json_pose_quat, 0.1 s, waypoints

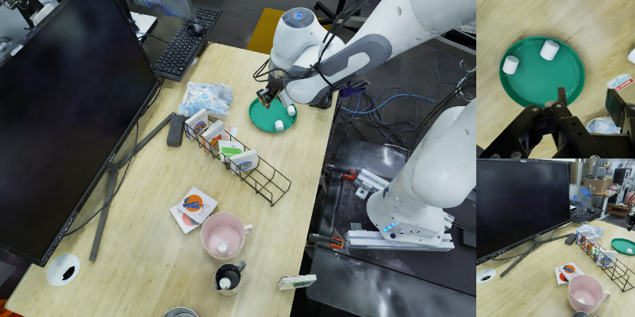R 428 -192 192, 10 -12 -99, 65 76 -3, 47. Camera 319 494 972, 17 -49 -85, -95 -32 0
{"arm": {"position": [0.428, -0.192, 0.192], "rotation": [0.068, 0.343, 0.936, -0.039], "gripper": 0.047}}

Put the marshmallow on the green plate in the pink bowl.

{"arm": {"position": [0.411, -0.217, 0.130], "rotation": [0.066, 0.447, 0.891, -0.039]}}
